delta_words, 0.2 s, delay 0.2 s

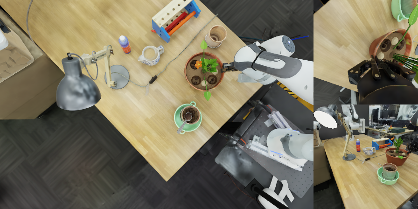R 357 943 268, -33 94 -2, -94 -33 -6, 7. Camera 1051, 0 100 9, 100 0 0

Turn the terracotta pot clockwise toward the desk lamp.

R up 3 away 1 tipaway 0 close 5
